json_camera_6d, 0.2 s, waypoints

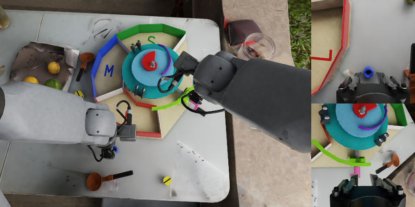R 129 -38 807, 3 5 100, 57 -82 2, 28. L -143 156 885, -1 37 93, 0 93 -37, 36. Camera 896, 0 -37 -93
{"right": {"position": [0.129, -0.038, 0.807], "rotation": [-0.822, -0.567, 0.049, 0.569, -0.822, 0.025], "gripper": 0.028}, "left": {"position": [-0.143, 0.156, 0.885], "rotation": [1.000, 0.002, 0.008, 0.001, 0.929, -0.371], "gripper": 0.036}}

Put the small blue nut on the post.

{"right": {"position": [0.129, -0.038, 0.807], "rotation": [-0.822, -0.567, 0.050, 0.569, -0.822, 0.024], "gripper": 0.027}, "left": {"position": [-0.141, 0.155, 0.885], "rotation": [1.000, 0.000, 0.003, 0.002, 0.929, -0.370], "gripper": 0.035}}
